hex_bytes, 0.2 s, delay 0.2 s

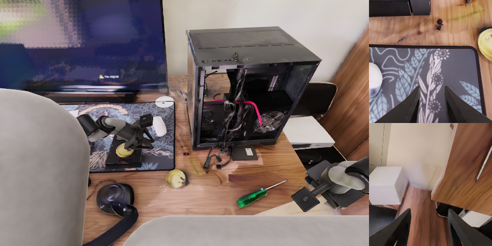R 379 501 215, 20 98 8, -41 1 91, 42. L -128 555 434, 70 72 4, 6 0 -100, 28. Base. Camera 616, 0 71 70, 100 0 0

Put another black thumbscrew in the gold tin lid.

80080080080080080089586C7F289181881A7E9AF2800800800
